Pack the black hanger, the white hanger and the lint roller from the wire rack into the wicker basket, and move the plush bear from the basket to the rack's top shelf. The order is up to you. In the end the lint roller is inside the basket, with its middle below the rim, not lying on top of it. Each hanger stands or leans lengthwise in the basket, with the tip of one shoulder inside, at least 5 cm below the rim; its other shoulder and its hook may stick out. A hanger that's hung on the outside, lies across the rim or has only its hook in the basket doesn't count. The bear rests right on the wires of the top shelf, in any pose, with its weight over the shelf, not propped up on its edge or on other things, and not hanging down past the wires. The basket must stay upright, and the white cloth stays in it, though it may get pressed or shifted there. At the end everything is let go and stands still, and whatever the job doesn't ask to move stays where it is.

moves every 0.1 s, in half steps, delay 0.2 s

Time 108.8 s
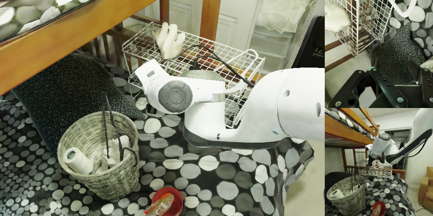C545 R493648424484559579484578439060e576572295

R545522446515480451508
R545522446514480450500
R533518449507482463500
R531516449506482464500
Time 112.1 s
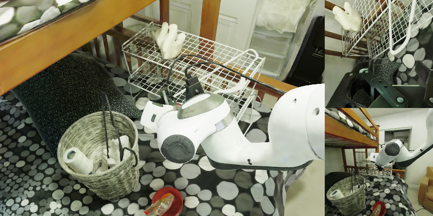C545 R508653414501546589541581458076e583568287

R496500504
R496500504
R497502503
hold
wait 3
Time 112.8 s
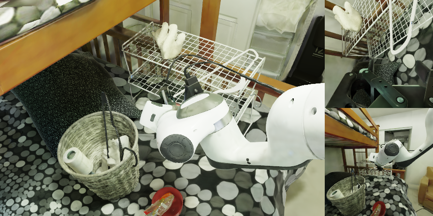C545 R508653414501546589542581458076e582569288

hold
R504514525
R506528552499498501500
R506530552
R505536562
R500536562
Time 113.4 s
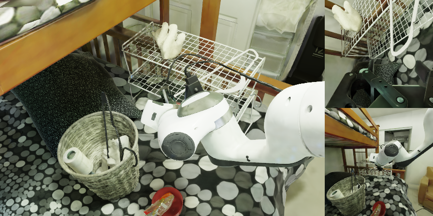C545 R509655418500546589542580458076e580570290

R493526548
R492524547
R492520544
R492518541
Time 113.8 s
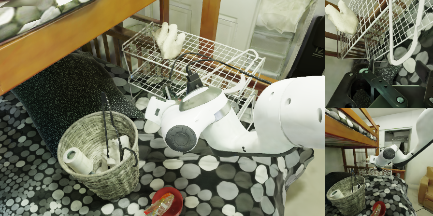C545 R510660426500547588542580458076e576572295

R494512533
R494510527
R494508524
R495508523
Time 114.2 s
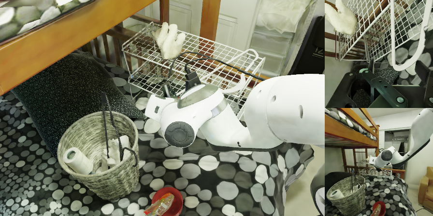C545 R510663431500547588542580458076e572575298

R497508521
R497510521
R497508521
R496506519
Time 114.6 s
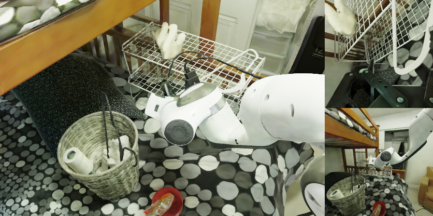C545 R509664433500547588542580458076e571576300

R496504513
R495502509
R496500504
R496498502
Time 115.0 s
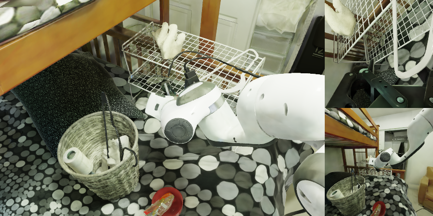C545 R509665435500547588542580458076e570577301

R497498503
R497498503
R499498501
R499498501501500501460
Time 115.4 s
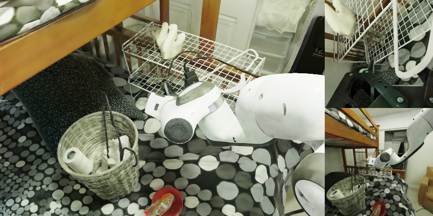C545 R509665436500546589542580458076e569577302

R499500499500500500460
R499500499500500500460
R499500499500500500460
R499500499500500500460
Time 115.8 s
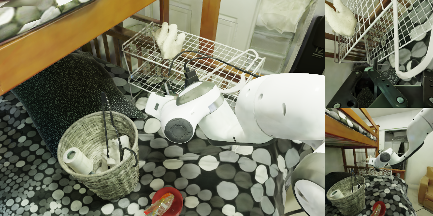C545 R509665436500546589542581458053e569577302

R499500499500500500460
R499498499500500500468
R499498499500500500478
R500500500500500500488
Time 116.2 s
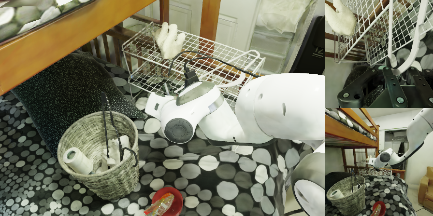C545 R509665436499546589541581458013e569577302

hold
hold
hold
hold
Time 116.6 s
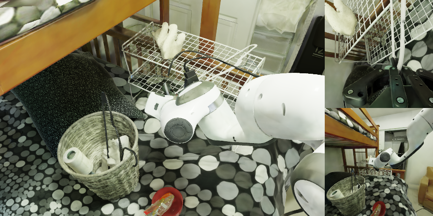C545 R509665436499546589542581458005e570577301

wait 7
R501484499501500496496
R503468497503500494496
R508438480504500493496
R511412461504500493496
R491386448502504504496
R472378439499508516496
R449376437495512526496
R434380439493514531496
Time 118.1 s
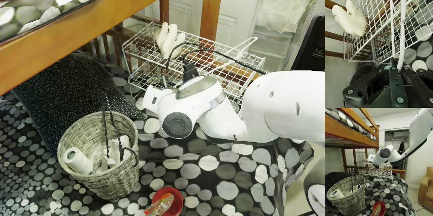C545 R505652433498544590538583460005e573574297

R423382442492514536496
R416380450490514537496
R416380455490514537496
R418380459492514539496
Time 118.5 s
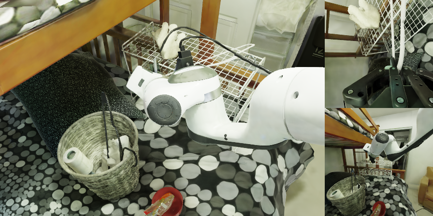C545 R493634425494546588517588455005e576571292

R422380461492514539496
R428382460492516539496
R433382457492516541496
R436384457489516544496
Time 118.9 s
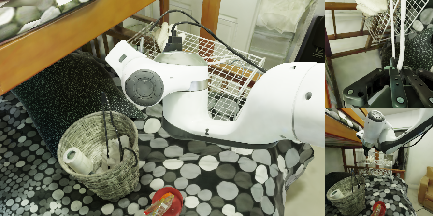C545 R479617420488548587494587451005e576571289

R443384456489518544496
R449384455488518546496
R456386454489518547496
R460386452489518547496
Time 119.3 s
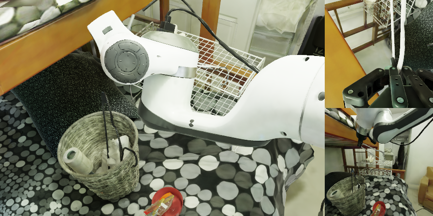C545 R469599415482547586470581449005e575571288

R467392450488518549496
R473398450488516549496
R478410450486516547496
R484422450486516547496
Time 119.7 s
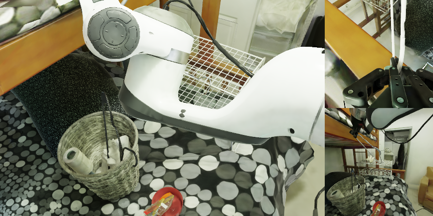C545 R462582408476544586446568450005e575570287

R489438449486516547496
R495450449485516549496
R502466450485516549496
R506476449485516549496
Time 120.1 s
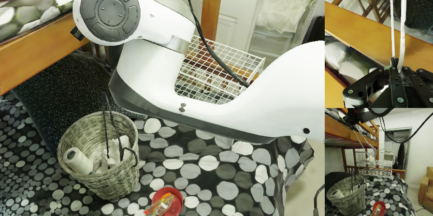C545 R459571403470541586427549452005e576570285

R515492448488514549496
R519506447489512547496
R528520447491512548496
R533528443489512547496
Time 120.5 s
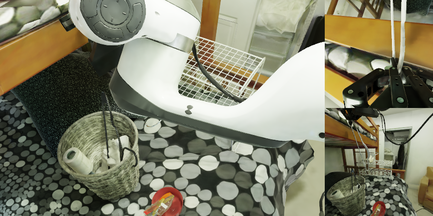C545 R459567398467538586413524456005e579568283

R535530445490510546496
R533528446490508540496
R532524451493506534496
R528516461494504521496
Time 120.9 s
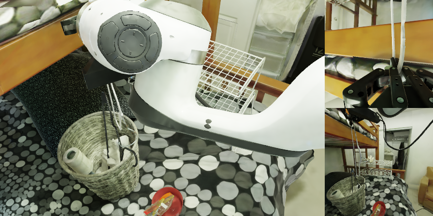C545 R461571393463533587408500461005e585567280

R527514465495504517496
R526510469496504516496
R523510469498504517496
R523512469499504518496
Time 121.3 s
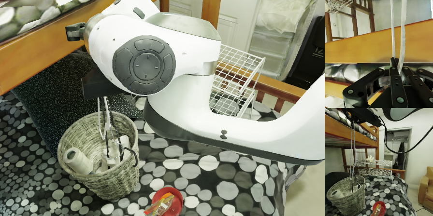C545 R463573390462531587407487464005e589566278

R523512472498504517496
R522508476499502513496
R520504481499502507496
R518500484
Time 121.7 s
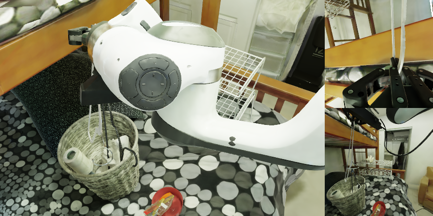C545 R464575387461529588408478467005e591566277

R516500485
R514498485
R514498488
R512498490
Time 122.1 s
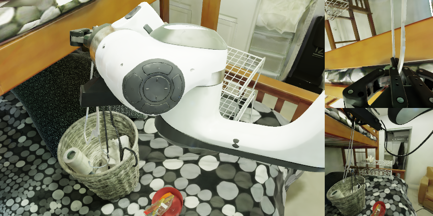C545 R464575387461528588409476467005e592566276

R510500493
R507500495
hold
hold
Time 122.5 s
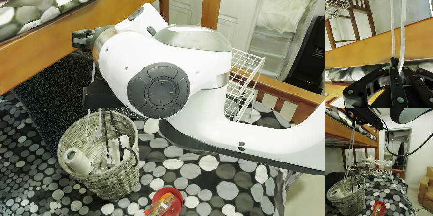C545 R466575385461528588409477467005e593566275

hold
hold
R491526519496500496496
R484550535491498495496
R475572548487498493496
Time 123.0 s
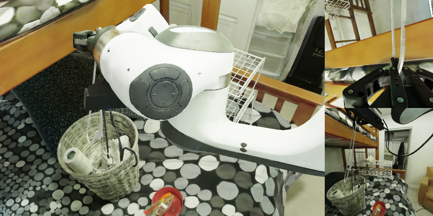C545 R466575385461528588409477467005e593566275

R473562544487496493496
R466564545486494495496
R461562548484494494496
R457566556483492492496
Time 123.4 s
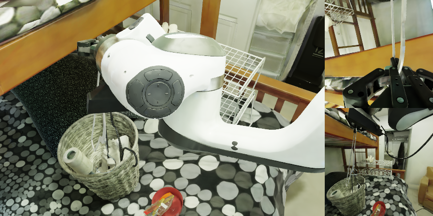C545 R465585390463534586408477469005e590566278

R461546548488494495496
R458548551490492493496
R457552553488492495496
R454562558486492492496
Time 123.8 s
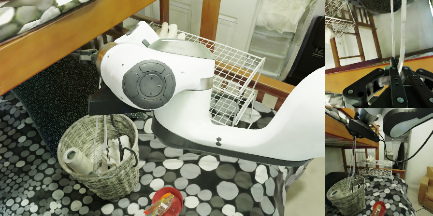C545 R463595396463541583407478470005e585567281

R458544548490494493496
R455546551490492493496
R454550553488492495496
R454558558487492493496
